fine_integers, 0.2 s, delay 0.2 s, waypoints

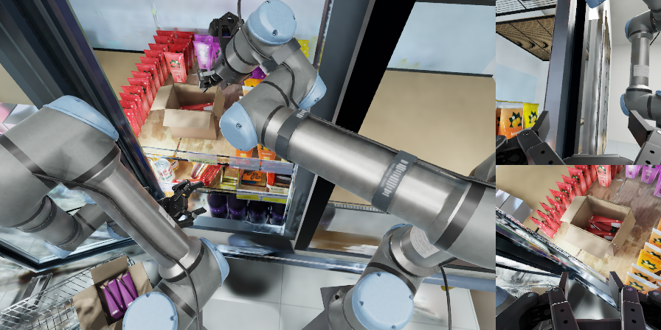R 517 88 391, 43 42 -80, 37 -89 -27, 49. L 332 144 148, 9 -92 38, -99 -6 9, 87. Camera -102 40 928, 56 -3 -83, -8 -100 -2
51735,8777,39127,-26380,-4149,-7296,4852,33169,14411,14812,10076,-8251,13710,8715

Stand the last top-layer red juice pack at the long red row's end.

44009,1850,40628,-25220,-1098,-5995,4824,33196,14474,14780,10080,-8136,13678,8720
